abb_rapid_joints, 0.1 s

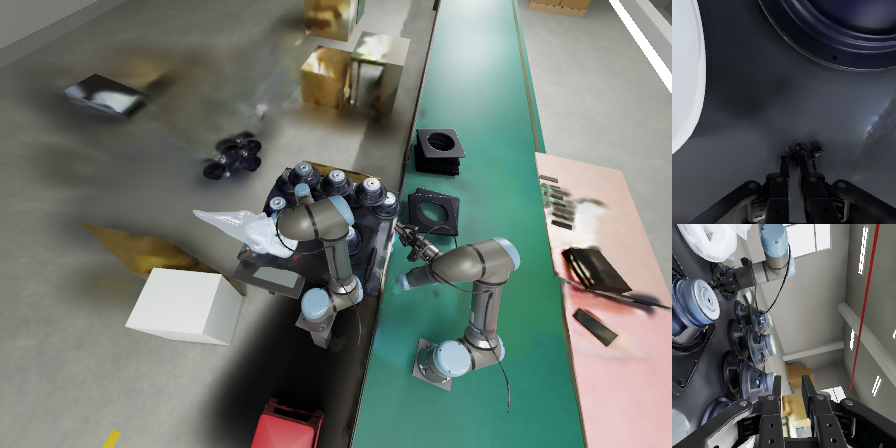R joints -54 -124 -131 74 117 -77, 475 52 249, 44 90 0, 22 -11 97, 23. L joints -45 -112 -117 -43 89 -56, 459 541 14, 0 -1 -100, 98 18 0, 11. Camera -263 91 1304, 51 19 -84, 37 -93 1
T_ROB_R: MoveAbsJ [-53.9,-124.3,-130.8,74.0,116.9,-76.7], vmax, fine, tool0;
T_ROB_R: g_MoveTo 23.4;
T_ROB_L: MoveAbsJ [-45.4,-111.5,-116.8,-43.4,89.3,-56.1], vmax, fine, tool0;
T_ROB_L: g_MoveTo 11.5;

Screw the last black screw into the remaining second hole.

T_ROB_R: g_MoveTo 24.0;
T_ROB_L: MoveAbsJ [-45.4,-111.7,-116.8,-43.4,89.3,-56.2], vmax, fine, tool0;
T_ROB_L: g_MoveTo 10.4;
